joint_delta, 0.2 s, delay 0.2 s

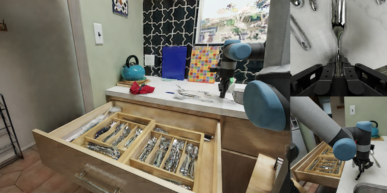R joints -239 -72 120 -138 -90 -57, 367 -357 35, 0 0 -100, -4 -100 0, 8. Camera 131 525 301, 67 -67 -33, -71 -71 -1

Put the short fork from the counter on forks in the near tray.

R500436465599500499492
